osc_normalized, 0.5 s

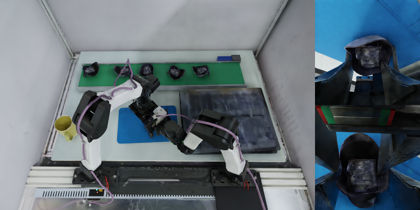R 268 62 28, 70 67 -25, 70 -72 1, 76. L 266 73 61, 0 1 -100, 67 -74 -1, 51. Camera -173 9 950, 50 2 -86, 1 -100 -2

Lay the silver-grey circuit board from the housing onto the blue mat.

[0.003, 0.006, 0.023, 0.026, -0.016, 0.001, -0.46, 0.001, 0.000, -0.001, 0.000, 0.000, 0.000, -0.21]
